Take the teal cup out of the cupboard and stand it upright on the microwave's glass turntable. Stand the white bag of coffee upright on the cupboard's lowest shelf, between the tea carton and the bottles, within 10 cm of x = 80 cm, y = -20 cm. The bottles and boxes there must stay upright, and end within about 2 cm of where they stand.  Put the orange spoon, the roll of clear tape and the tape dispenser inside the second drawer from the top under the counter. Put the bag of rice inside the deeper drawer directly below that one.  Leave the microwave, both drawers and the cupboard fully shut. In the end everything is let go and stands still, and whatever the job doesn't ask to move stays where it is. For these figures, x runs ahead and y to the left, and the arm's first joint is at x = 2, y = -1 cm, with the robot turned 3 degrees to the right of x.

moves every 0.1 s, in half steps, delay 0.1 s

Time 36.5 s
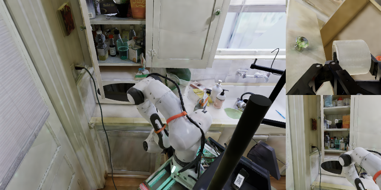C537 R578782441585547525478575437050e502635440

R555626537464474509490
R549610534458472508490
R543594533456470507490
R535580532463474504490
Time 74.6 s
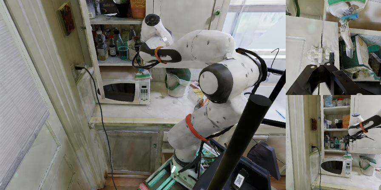C537 R502610510493575566401500489062e568566365

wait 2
R501508506
R498516514
R495538534
R490558551
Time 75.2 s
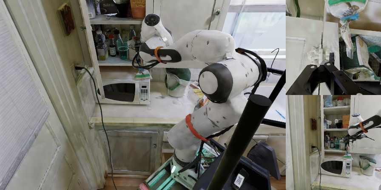C537 R502611510493575566401501489062e567565366

R487570569
R486574577
R488566575506500501500
R489556569508502501500
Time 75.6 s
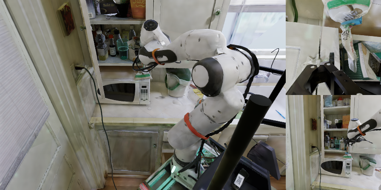C537 R500623518493577564401501489062e563564373

R493536556508502501500
R495522546508502503500
R499508532508502503500
R500500524508504503500
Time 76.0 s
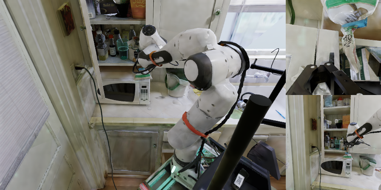C537 R499628523493577564401501488062e559564379

R501496516508502503460
R502496514508502503460
R502496514508502503460
R502496512508502503460
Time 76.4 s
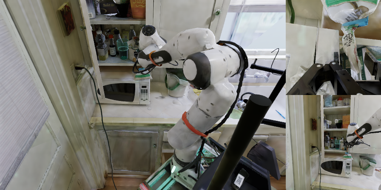C537 R499628524493576564401501488044e558564380

R502500511506504503460
R501502506504502503470
R500504502502502502479
R498504498500500502486
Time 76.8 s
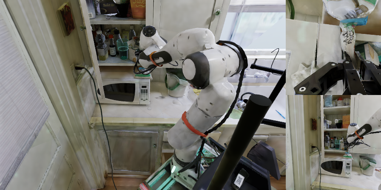C537 R500627526493574567401501489014e558564380

R498504498500500500486
R498504498500500500486
R499504496
R499504496
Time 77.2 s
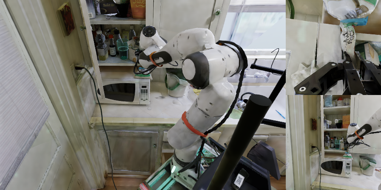C537 R500627526493574567401501489014e558564380

R499504496
R499504496
R499504496
R499504496
R499504496
R499504496
R499504496
R499504496
R499504496
R501504496
R500504498
R500504498
R500504498
R500504498
R500504498
R499500492
R498498486
R498486463
